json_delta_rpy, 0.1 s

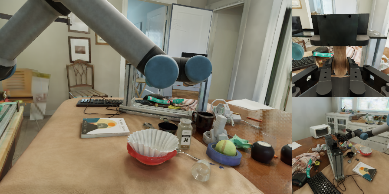R 820 116 227, 32 92 -22, 94 -33 -1, 26. Camera 478 -619 312, 21 95 -22, 98 -20 8

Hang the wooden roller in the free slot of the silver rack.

{"arm": {"position": {"x": 2.8, "y": 5.3, "z": 0.1}, "grip": 0.00}}
